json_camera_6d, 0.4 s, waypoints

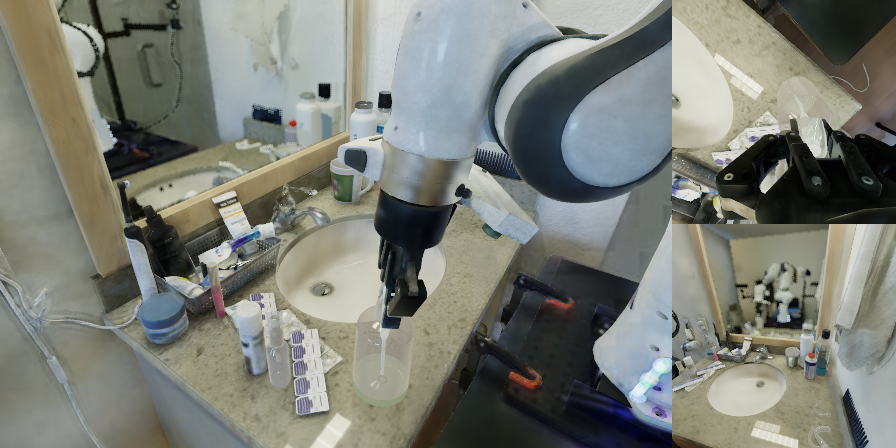R 66 105 477, -10 85 52, 3 52 -85, 30. Camera 500, 0 -86 -51
{"arm": {"position": [0.066, 0.105, 0.477], "rotation": [0.994, 0.071, 0.079, 0.031, 0.520, -0.853], "gripper": 0.030}}

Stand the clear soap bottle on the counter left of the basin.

{"arm": {"position": [0.057, 0.131, 0.472], "rotation": [0.995, 0.086, 0.050, -0.001, 0.507, -0.862], "gripper": 0.000}}
